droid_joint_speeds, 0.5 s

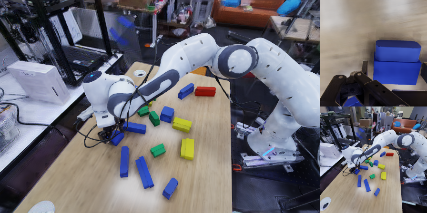R joints -14 62 37 -64 -31 112 -141, 729 120 23, -10 4 -99, -32 -95 0, 80. Camera 478 506 686, 8 -69 -72, -99 -16 5

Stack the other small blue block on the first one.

[0.00, 0.02, 0.01, 0.03, -0.02, -0.03, -0.01, 0.08]
